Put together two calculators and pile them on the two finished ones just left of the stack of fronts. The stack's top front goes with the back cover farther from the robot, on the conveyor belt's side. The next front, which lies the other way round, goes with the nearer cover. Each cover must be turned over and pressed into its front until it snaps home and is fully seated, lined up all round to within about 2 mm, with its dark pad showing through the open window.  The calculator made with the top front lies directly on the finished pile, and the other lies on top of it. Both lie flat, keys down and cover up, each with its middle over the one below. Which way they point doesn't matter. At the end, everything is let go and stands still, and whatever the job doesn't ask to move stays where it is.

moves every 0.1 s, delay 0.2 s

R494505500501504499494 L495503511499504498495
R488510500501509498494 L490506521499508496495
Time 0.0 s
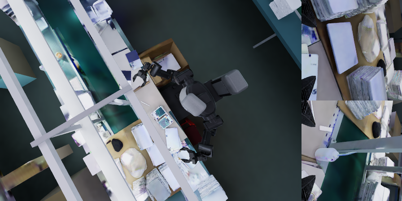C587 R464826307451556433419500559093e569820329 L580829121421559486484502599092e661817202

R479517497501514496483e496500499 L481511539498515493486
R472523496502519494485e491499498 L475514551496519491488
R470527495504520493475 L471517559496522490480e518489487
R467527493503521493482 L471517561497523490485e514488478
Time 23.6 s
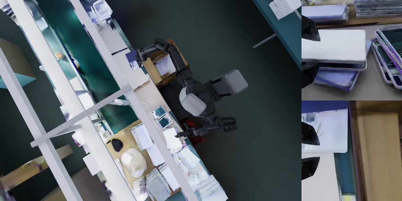C587 R466867379488599494543500410023e537752379 L580868162433568469561574528042e697789211

L511498503
L512497504501500498500
L511495505502500495500
L505487501505500488500
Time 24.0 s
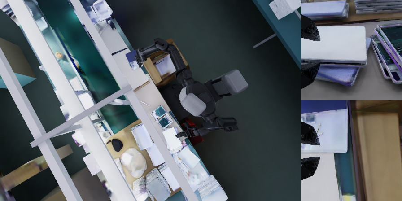C587 R466867379488599494543500410023e537752379 L583867163436571470565571529042e698788210

L500481497509500481500
L483484485510500477505
L474495478510500474505
L469500476510501476506
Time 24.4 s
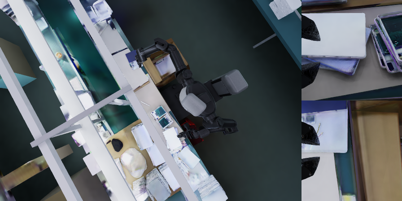C587 R466867379488599494543500410023e537752379 L586865164456588480579548537043e694790203

L470502476510501477500
L475505479507500482500
L477506482505500487500e449500463
L485510491503500492500e470494473
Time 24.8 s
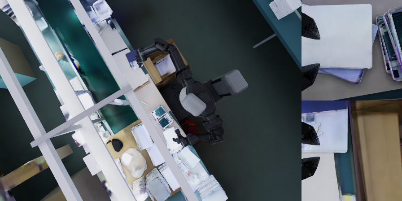C587 R466867379488599494543500410023e537752379 L578866156491599496590510542049e669803179

L490511491
L496512498
L499510499
L500508500e501492491
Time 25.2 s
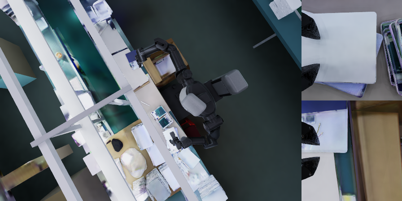C587 R466867379488599494543500410023e537752379 L572870152500600499591500542049e656803170

L500509500e501490489
L502506499
L502503499
L502503499
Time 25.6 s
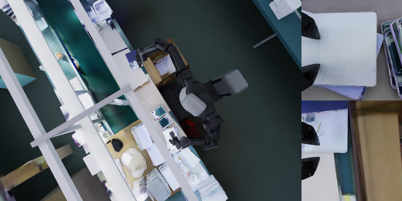C587 R466867379488599494543500410023e537752379 L572872152500600500591500542049e656801168

L502503499
L502503500
L502503500
L502503499
L502503499
L502504500
L502504500
L502504499
L502504499e501496496
L502504500e501496496
L502504500
L502504500
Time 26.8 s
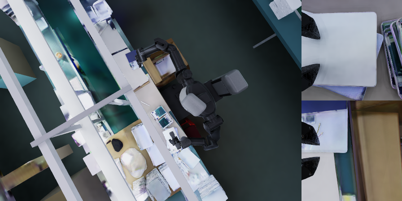C587 R466867379488599494543500410023e537752379 L572872152500600500591500542050e656800167

L502504500
L502504500
L502504500
L501494501
L500484502
L493469510502499501500
L487458515503499503500e493487485
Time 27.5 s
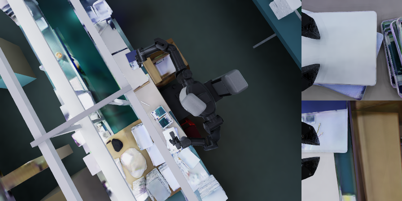C587 R466867379488599494543500410023e537752379 L573870153501600500591499542050e655799165

L476468530507497506492e487494490
L470481541510495507492
L467491552513494507487
L465493553513494508491
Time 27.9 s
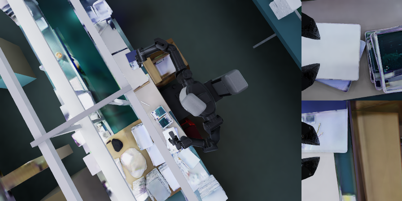C587 R466867379488599494543500410023e537752379 L566858162496600508589500546046e652798163

L466495552513494508488e480511508
L467494550513494508492e481508506
L474494541510495506490
L477496537509496505493
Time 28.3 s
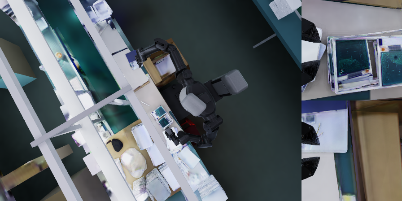C587 R466867379488599494543500410023e537752379 L552856183483595525584500555033e644805169

L483497526507497504494
L489498517505498503500e494500499
L495500507e498496494
hold
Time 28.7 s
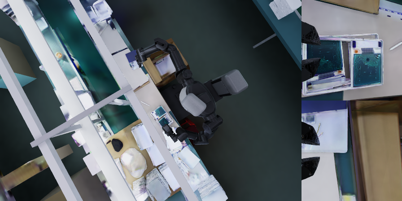C587 R466867379488599494543500410023e537752379 L544854196475590535581499559025e639809173

hold
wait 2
R499509501 L490503504
R499518502 L479507509
R503522505501501499500 L468512515499500500500
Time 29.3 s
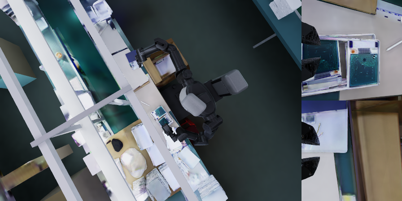C587 R466868378487599494543500410023e537753378 L542854197474590536581499559024e637809172

R504521506 L462515517
R503517504 L467515517e467502509
R503514504 L473514512e474500507
R503508503 L485514506
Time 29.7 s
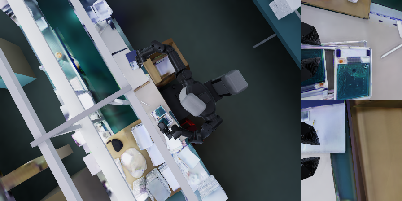C587 R465876379487599494542500409023e532753375 L528860203474590535580500559024e626811176

R503503503 L494515504
L499511501
L501505501
hold
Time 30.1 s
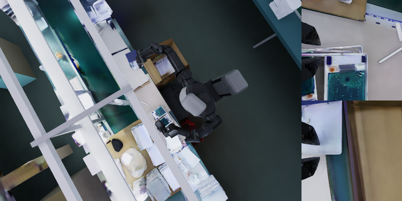C587 R466878379487599494542500409023e530753374 L524864205474590535580501559024e621811178

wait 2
L500503501500499500500
R500501500 L500504501
R500501500 L501505501
R500501500 L501504500
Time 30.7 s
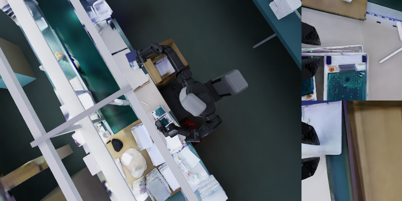C587 R466878380488599494542500409023e530753374 L524865205474590535580501560024e621811179

R500501500 L501504500
L500505500501499500500
R500501501500501500500 L500506501
R500501500 L501504501
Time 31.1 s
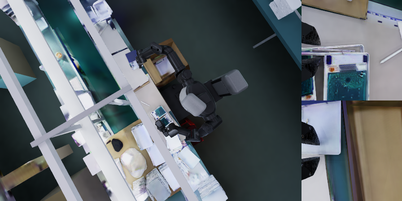C587 R466879380488599494542500409023e530753374 L524867205473590535580500560024e621812179

R500503500
R500504500
R501504501
R501504501
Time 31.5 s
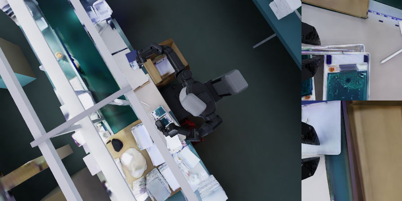C587 R466879380487599494541500409023e529753373 L524868206473590535580500561024e622812180

R500500500
hold
hold
hold
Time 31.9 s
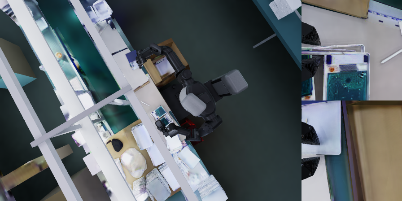C587 R466880380487599494541500409023e529753373 L524868206473590535580500561024e622812180

R500500500500501500477 L500500500500500500477
R500500500500501500477 L500500500500500500477
R501499499499500500485 L500500500500500500485
R500499500499500500492
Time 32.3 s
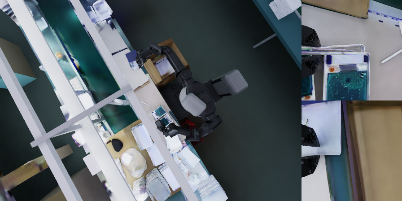C587 R466880380488599495541500409012e529753373 L524868206473590535580500561009e622812180

R500499500500500500492
R500500500500501501492
hold
hold
